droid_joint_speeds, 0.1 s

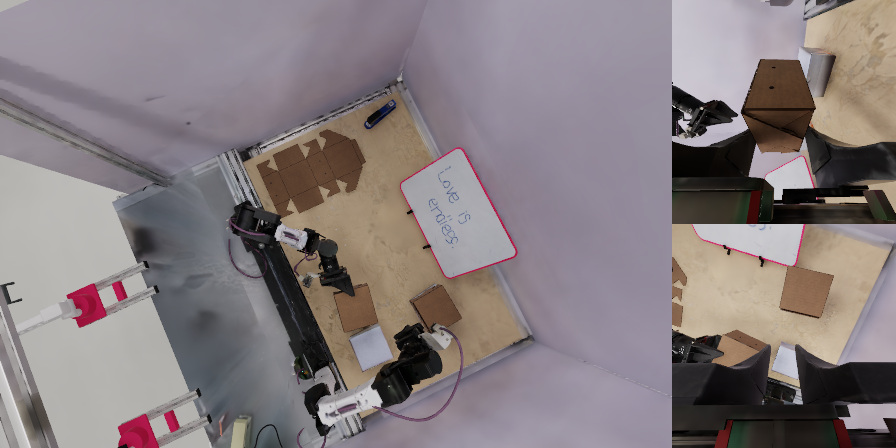R joints 1 89 111 -73 -12 -10, 345 -265 323, 60 23 -77, 28 -96 -7, 39. L joints -44 100 38 52 55 98, 225 -83 160, -18 -98 -11, -2 11 -99, 75. Camera 236 43 1490, 4 8 -100, 89 -45 0

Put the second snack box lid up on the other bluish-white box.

[-0.04, 0.00, 0.08, -0.06, 0.05, -0.02, 0.55, -0.05, 0.03, 0.03, 0.01, 0.01, -0.03, 0.27]
